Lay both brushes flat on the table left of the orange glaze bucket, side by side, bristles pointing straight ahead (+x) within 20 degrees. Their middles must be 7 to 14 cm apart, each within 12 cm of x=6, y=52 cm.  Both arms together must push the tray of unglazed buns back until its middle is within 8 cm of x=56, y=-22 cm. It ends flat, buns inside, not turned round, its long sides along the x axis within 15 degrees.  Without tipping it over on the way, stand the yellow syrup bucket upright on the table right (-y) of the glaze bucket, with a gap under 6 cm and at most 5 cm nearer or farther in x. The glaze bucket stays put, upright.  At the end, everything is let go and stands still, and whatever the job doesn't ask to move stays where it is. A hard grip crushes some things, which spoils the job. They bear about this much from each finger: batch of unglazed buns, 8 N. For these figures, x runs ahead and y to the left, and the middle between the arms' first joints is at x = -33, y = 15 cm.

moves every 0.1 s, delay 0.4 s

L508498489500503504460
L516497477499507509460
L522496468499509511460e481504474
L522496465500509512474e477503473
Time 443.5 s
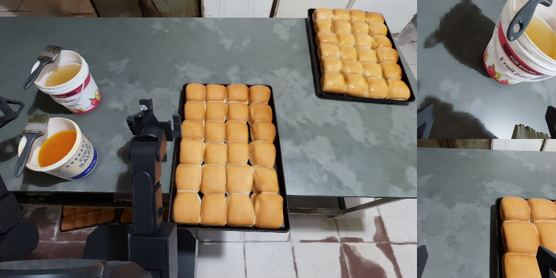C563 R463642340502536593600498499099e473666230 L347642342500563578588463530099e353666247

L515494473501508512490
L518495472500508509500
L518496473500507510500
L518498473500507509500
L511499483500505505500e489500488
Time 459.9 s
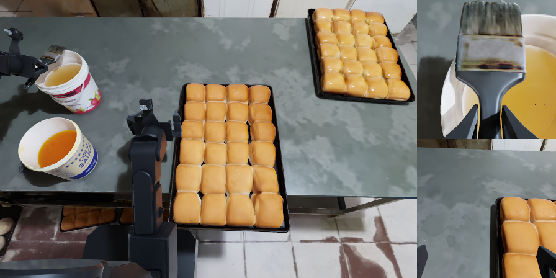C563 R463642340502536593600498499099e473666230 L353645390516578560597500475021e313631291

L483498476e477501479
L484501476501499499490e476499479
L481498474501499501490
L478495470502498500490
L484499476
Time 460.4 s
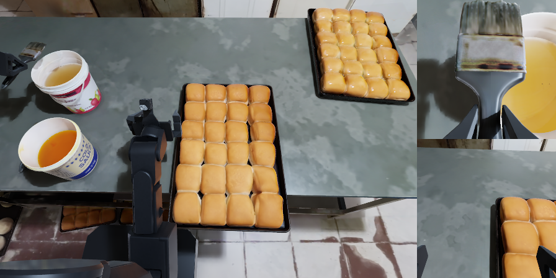C563 R463642340502536593600498499099e473666230 L343638381514577562598498480021e306630285

L486504477501499500490
L485506476502498499490e479497473
L478509471502497500490e474495466
L480509477
L490513480
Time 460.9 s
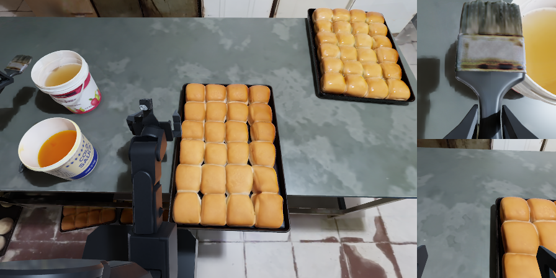C563 R463642340502536593600498499099e473666230 L335640371511578562598500482021e296631274

L491515481501500498490
L484520476501498499490
L485516481
L488515482
L489515483502499499490
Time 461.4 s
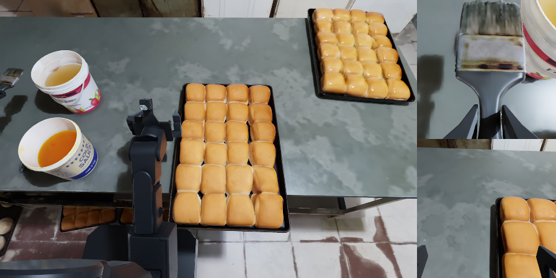C563 R463642340502536593600498499099e473666230 L327647361510577564599499486021e289631263

L483519479
L488519482499498500490
L488517484
L486516485502498500490
L479522479
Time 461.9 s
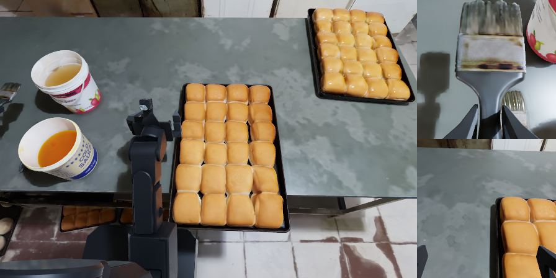C563 R463642340502536593600498499099e473666230 L319659352508576564599500489021e286633251

L486521480
L485520484498498500490
L483520485500497500490
L479523482500496500490
L484524481498497500490
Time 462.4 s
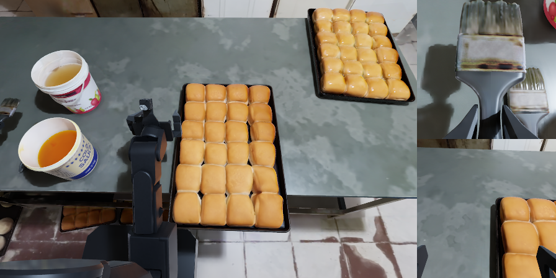C563 R463642340502536593600498499099e473666230 L314671343506577563600500490021e284633240

L489520490
L493515498
L494515499
L496515497
L499514498
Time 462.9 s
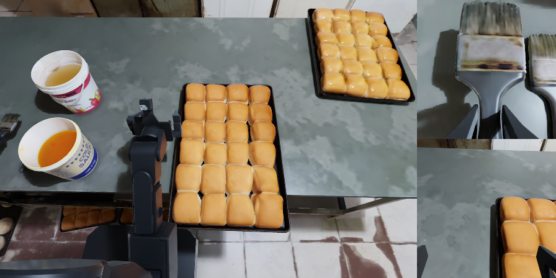C563 R463642340502536593600498499099e473666230 L308681337504577564600500493021e283633233

L502513497
L502513496
L502511496
L501512496
L502512496
